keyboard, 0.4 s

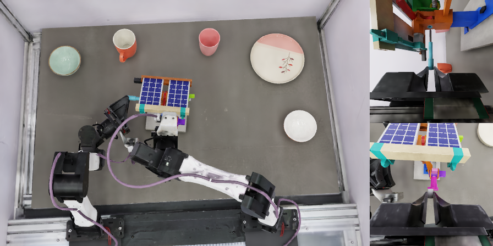R -59 1263 290, 5 63 77, 100 -1 -5, 14. L -203 1299 427, 77 0 64, -1 100 1, 15. Camera 1441, 0 97 26, 100 0 0

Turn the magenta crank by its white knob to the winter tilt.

R> d13 r17 w3 k1 e2 x14 L> x15
